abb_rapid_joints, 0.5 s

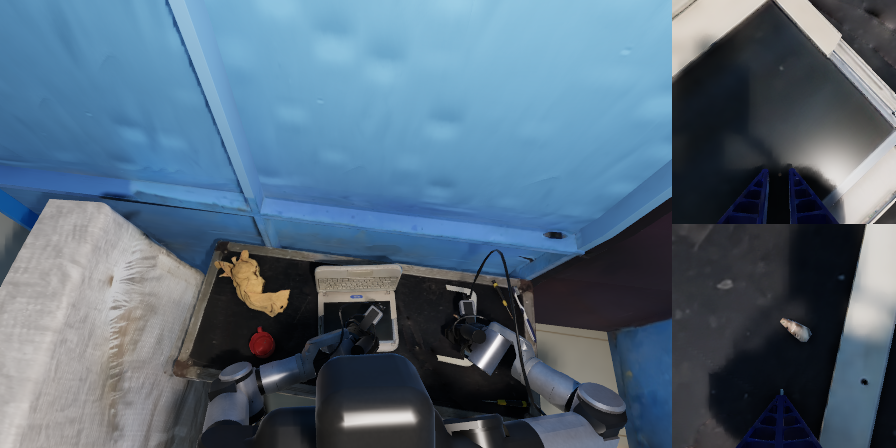R joints -13 -76 45 -107 -37 40 -36, 317 -388 19, 42 -1 -91, -4 -100 0, 1. L joints -39 16 -64 -94 13 65 53, 329 -95 27, 40 -37 -84, -68 -74 0, 15. Camera 56 25 1299, 47 -3 -88, -6 -100 0
T_ROB_R: MoveAbsJ [-12.9,-75.6,45.4,-106.9,-36.8,40.1,-36.2], vmax, fine, tool0;
T_ROB_R: g_MoveTo 1.1;
T_ROB_L: MoveAbsJ [-38.7,15.6,-63.7,-93.6,12.8,65.0,53.3], vmax, fine, tool0;
T_ROB_L: g_MoveTo 15.4;

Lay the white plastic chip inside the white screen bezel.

T_ROB_R: MoveAbsJ [-13.2,-74.7,45.7,-105.8,-36.6,39.9,-36.5], vmax, fine, tool0;
T_ROB_R: g_MoveTo 0.0;
T_ROB_L: MoveAbsJ [-38.6,15.6,-64.4,-92.6,12.5,63.9,53.0], vmax, fine, tool0;
T_ROB_L: g_MoveTo 16.0;
